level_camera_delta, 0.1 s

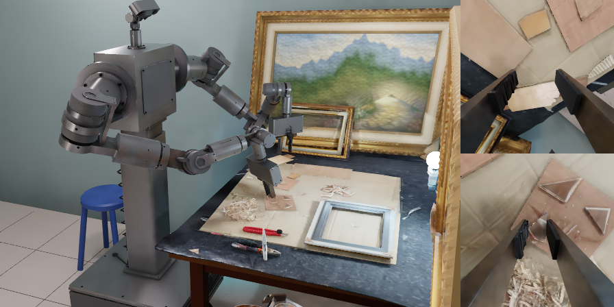R 169 854 1854, 26 95 17, 55 1 -84, 24. L 261 776 2176, 0 100 0, -89 0 -45, 50. Camera 884, 0 34 94, 100 0 0

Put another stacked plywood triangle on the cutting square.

R499508501500500500495 L500500500500500500499
